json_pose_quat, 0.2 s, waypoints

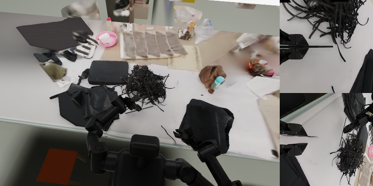R 335 -274 117, 50 50 -71, 71 -71 0, 22. L 553 51 47, 22 -52 -83, -92 -39 0, 7. Camera -130 16 1361, 55 4 -83, 11 -99 3
{"right": {"position": [0.335, -0.274, 0.117], "rotation": [0.147, -0.854, -0.353, -0.354], "gripper": 0.022}, "left": {"position": [0.553, 0.051, 0.047], "rotation": [0.162, 0.797, -0.526, 0.248], "gripper": 0.007}}

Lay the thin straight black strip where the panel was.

{"right": {"position": [0.335, -0.273, 0.116], "rotation": [0.146, -0.853, -0.354, -0.354]}, "left": {"position": [0.551, 0.048, 0.049], "rotation": [0.165, 0.795, -0.529, 0.247], "gripper": 0.000}}
